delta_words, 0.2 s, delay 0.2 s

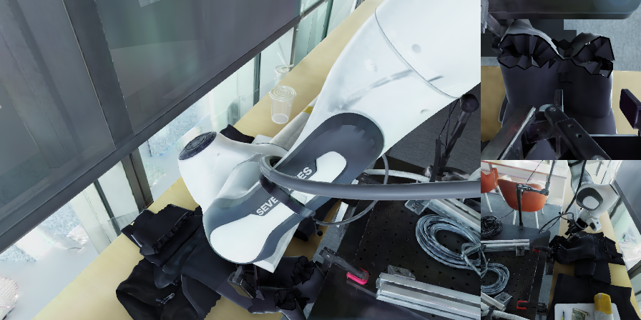R 54 641 309, 35 92 -18, -49 1 -87, 61. Camera 747, 0 69 72, 100 0 0

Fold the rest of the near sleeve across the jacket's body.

R right 9 down 31 near 5 cw 1 tipleft 1 close 1
